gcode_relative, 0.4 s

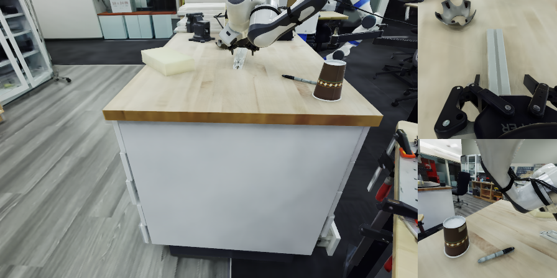R 786 -389 28, 24 -65 -72, -94 -35 0, 88. Camera 276 635 332, 47 -67 -57, -83 -56 -2

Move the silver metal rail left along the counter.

G91 G1 X0.3 Y0.1 Z-3.6 A-0.1 B0.1 C0.1 S88.1
